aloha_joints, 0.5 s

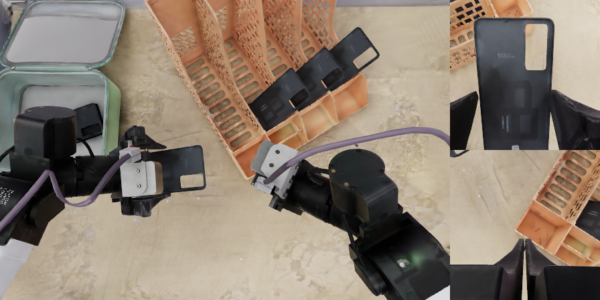R joints 28 85 63 -18 -27 -24, 326 -54 181, 38 72 -58, 90 -44 4, 2. L joints -11 93 75 -45 52 60, 332 121 177, 10 -82 -56, -99 -10 -2, 76. Camera 299 1 713, 13 2 -99, -1 -100 -2
[-0.190, 1.627, 1.304, -0.782, 0.913, 1.046, 0.86, 0.497, 1.481, 1.104, -0.316, -0.465, -0.420, 0.02]

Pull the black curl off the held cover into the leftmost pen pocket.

[0.150, 1.949, 1.713, -1.270, 0.732, 1.448, 0.68, 0.518, 1.723, 1.181, -0.190, -0.295, -0.291, 0.00]
